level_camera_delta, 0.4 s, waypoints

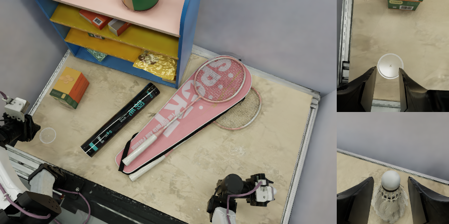R 361 922 -3, 100 6 -4, -4 -2 -100, 49. L -503 912 233, 21 71 67, 96 -1 -29, 32. Camera 1047, 0 95 30, 100 0 0

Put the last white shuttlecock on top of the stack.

R493461502500497500501 L500500500500500500501
